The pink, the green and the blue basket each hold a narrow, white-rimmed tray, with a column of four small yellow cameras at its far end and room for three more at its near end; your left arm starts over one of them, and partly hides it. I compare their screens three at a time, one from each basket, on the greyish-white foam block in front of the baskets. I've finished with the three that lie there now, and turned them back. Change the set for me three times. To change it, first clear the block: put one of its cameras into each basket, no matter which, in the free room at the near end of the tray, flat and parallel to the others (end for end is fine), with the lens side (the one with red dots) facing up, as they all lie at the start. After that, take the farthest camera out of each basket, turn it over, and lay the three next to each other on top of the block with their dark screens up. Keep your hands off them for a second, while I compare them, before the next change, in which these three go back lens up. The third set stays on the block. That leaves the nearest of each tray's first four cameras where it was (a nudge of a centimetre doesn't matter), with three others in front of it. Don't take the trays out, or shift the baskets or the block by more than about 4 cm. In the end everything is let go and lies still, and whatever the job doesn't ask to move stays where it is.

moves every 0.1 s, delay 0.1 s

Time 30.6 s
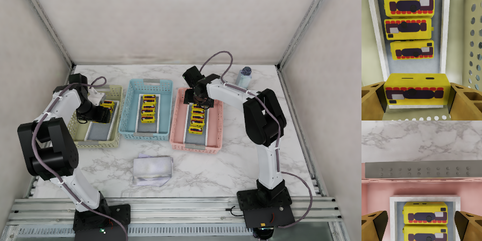C560 R524703394502592540599504487077 L416699367503598520599500486060

L490507502498496503490
L491506501498497503490
L494505499499498502490
L497503499
L499501500
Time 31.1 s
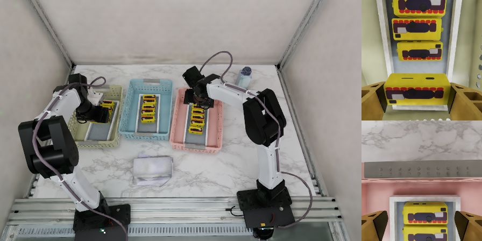C560 R524703394502592540599504487077 L413700368500598519599502489060

hold
L501502498
L501502498
L501502498
L501502498
L501502498
L501502498
L501502498
L501502498
L501506497498500499490
L501510496496499499490
L501514496494499499490
L500518495493499498490
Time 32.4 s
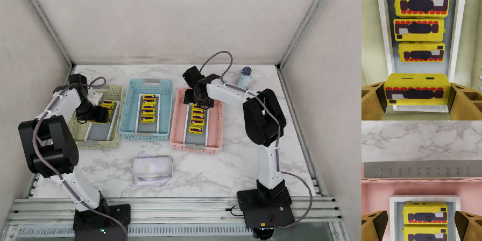C560 R524703394502592540599504487077 L413701368500598518599502490060

L501518495493499498490
L501516496493498498490
L501515496493498498490
L501515496493498498490
R501504499 L500511498494499498490
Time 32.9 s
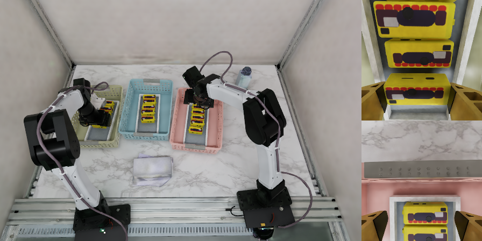C560 R524703394502592540599504487077 L413709366501600510600500491060

R502508499498500499500 L500506500496499499490
R502514498497499498500
R503518498496499497500
R504518498496498497500
R504516498497498497500
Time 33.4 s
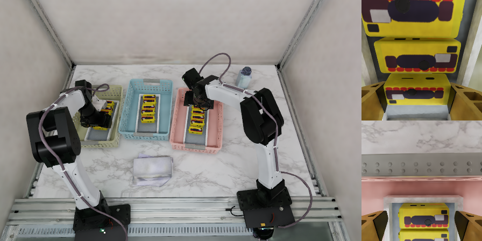C560 R525707393504593537599501488077 L413712366502600507600499491060

R503509499
R501506499
R501503499 L500500498499500499514
R501503499 L500500498499500500513
R501503499 L500500498499500500509
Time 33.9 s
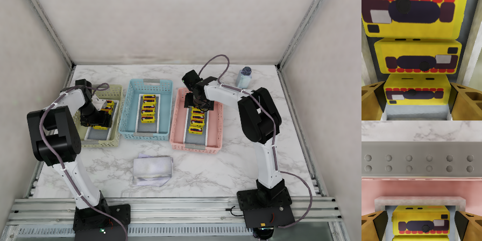C560 R525710393505593536599499489077 L413712366502600506600498492067

R501503499 L500501498
R501503499 L500501498
R501503499 L501501498
R501503499 L501501498
R501503499 L501501498
R501503499 L500482499505500501500
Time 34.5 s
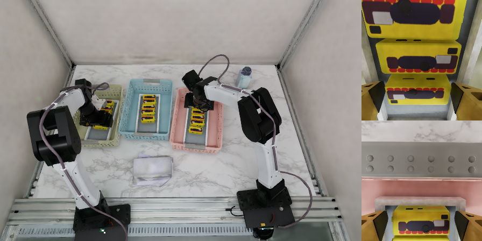C560 R525710393505593536599499489078 L413712367502600506600498492071

R501502499 L500463501510500502500
R501502499499501500474 L499435504519500504500
R501501499499500500474 L498408506527500506500
R501501499499500500486 L505404505530501503500
R501501499499500500492 L513414502530502499500
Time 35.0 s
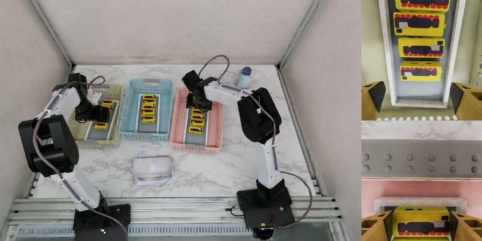C560 R525710393505593536599499489060 L413696368499598521600503492071

R501482503503500503492 L535440492526507489500
R501463508507500505492 L556459485525512479500
R500434509512500509490 L577464483528517470500
R498406510518500513490 L589458487534520465500
R493393503518499518490 L599450490539523462500
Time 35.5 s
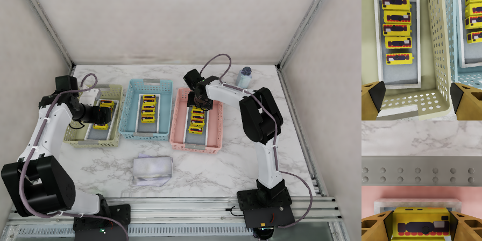C560 R526704395502592540599503488060 L429679357521587545597484484071

R489396495514498521490 L602445491542524460500
R484421478501496527490 L602441490543524459500
R480442464489493532490 L600437488544524458500
R474449451480490540490 L597432487544524457500
R469446441475488546490 L593426485545523457500
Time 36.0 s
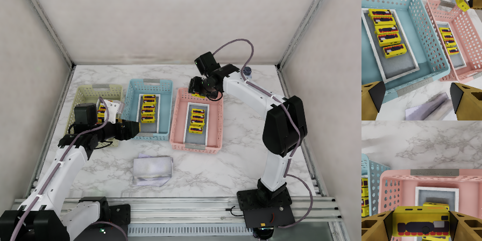C560 R523681391478588543595529491060 L462675349562553557578456456071

R465442434472487551490 L586424489543520460500
R463442427470485553490 L586424487541518462500
R462444424468484553490 L577432491536515468500
R462441424468483554490 L565437496531510474500
R464437433472485552490 L540440498527504479500
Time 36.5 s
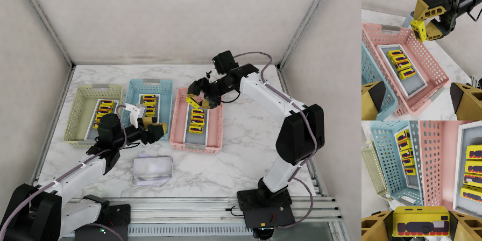C560 R514671370430571508569570480060 L489668347584518551552447433071

R467433441476486551490 L516443500523500484500
R475437460486489540490 L500445501521497487500
R483443473494491530490 L498454499518498490500
R488449484502492520490 L498460498515499492500
R492458486504493514490 L499464497514499493500
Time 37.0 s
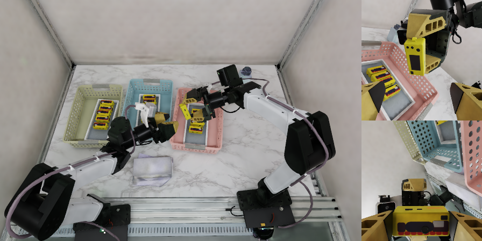C560 R506663356407535487537584459060 L497662347587504549544449426071

R494465486505494511490 L499467496513500494500
R495468486505495509490 L499471496512500494500
R496470486505495508490 L499476497509500495500
R496471486505495507490 L500485498506500497500
R497475488504496506490 L500493499503500499500
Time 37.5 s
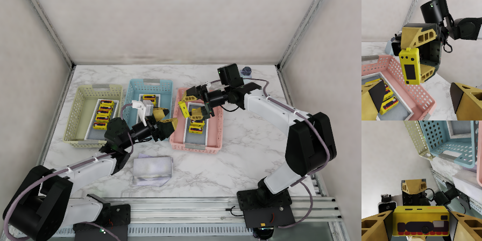C560 R505659355405529486533586461060 L497655347586494550542454422071

R498483493503497504490
R499492498
R499498501
R499499502
R499499502
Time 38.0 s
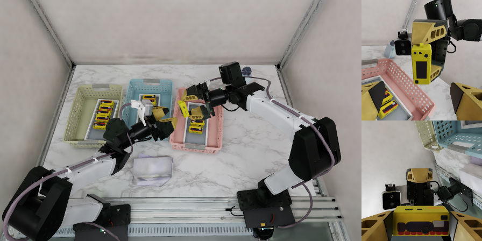C560 R504653353405525483530589464060 L497653347586493550542455421071

R499499502
R499499502
R499499502
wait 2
R500502501
R500503501
R500503501
R500503501 L508500504
R500503501 L517498508500501499500
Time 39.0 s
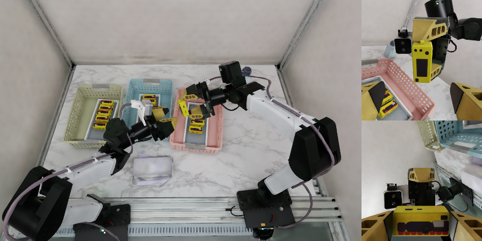C560 R504652353405525483529589465060 L497653347586492550542455421071

R500503501 L526496513
R500503501 L531500517499501499500
R500503501 L521501513
R500503501 L510502508
R500503501 L502503504
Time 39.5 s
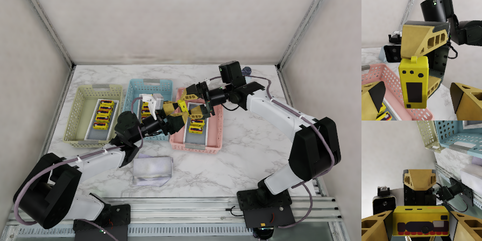C560 R504652353405525483529589465060 L505651351587492548540455420071

R500502501 L502503503
R500502501 L502503502
R500502501 L502503502
R500502501 L502503501
L502501501
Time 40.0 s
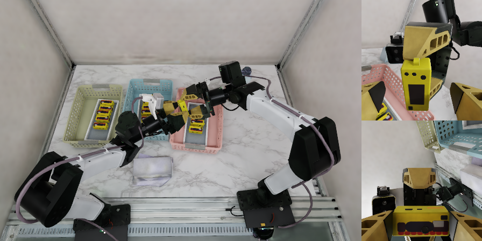C560 R504653353405525483530589465060 L505651351587492549541455421071

hold
hold
hold
hold
hold
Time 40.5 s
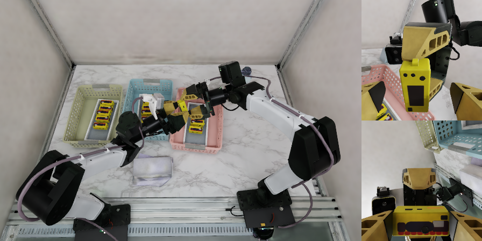C560 R504653353405526483530589464060 L506651351587491549541456420071

hold
L500501500499501500460
L500501499499501500460
L500501499499500500465
L500501499500500500485
L500501499500501500493
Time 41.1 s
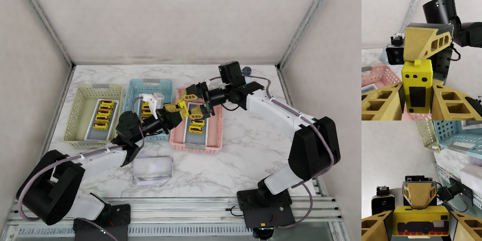C560 R504653353405525483530589465060 L506651352586491550541455421025

L501501498500501500493
L501501499500501500493
R500500500500500500524
R500500500500500500524
R500500500500500500516
hold
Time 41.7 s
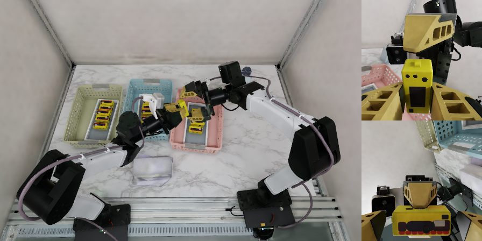C560 R504653353405525483530589465082 L506651352586491550541454421025

hold
hold
R514497502 L488502492
R528493505 L475504484
R531493506505501500500 L469508478495498504490
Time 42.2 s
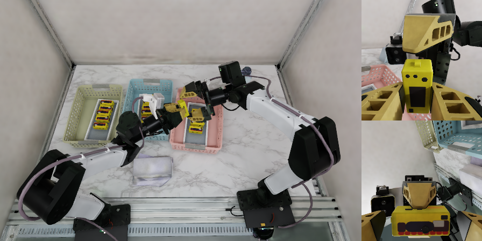C560 R505653353405526484530589465082 L505652351587491549540455420025

R529496504510501500500 L467508476492496507490
R523503500521502498500 L466515471482492514504
R522502502532504497500 L463534468471488523500
R525502507544508495500 L455557464460483532490
R529502513553511494500 L450571464452478538490
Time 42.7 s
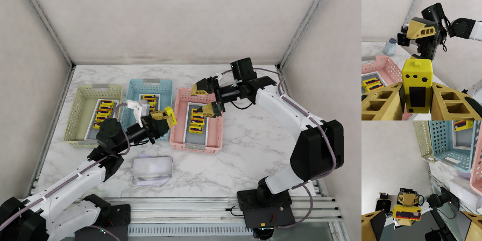C560 R515653357405532494532593482082 L494647339585501553547450427024

R529501519559512493500 L444576460447476543504
R529501524562513493500 L437576451445475546500
R528499527563514493500 L431574443445474547490
R527496528563514493500 L426571439445474547490
R522490525553511495500 L431573445449477546504
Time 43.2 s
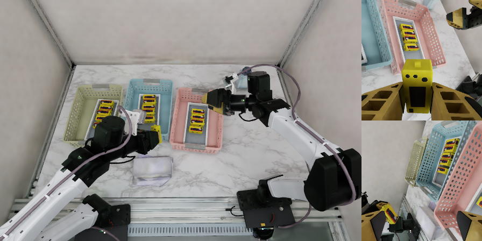C560 R525659361410535528543584534082 L481661329562557554578448466024

R517483521543509496500 L439572454454481543500
R511480515531506498500 L454571465460487537490
R508481508522504500500 L465559474468492531490
R507485504515503501500 L475533482481495521504
R506489501511503501500 L480513487490497513500
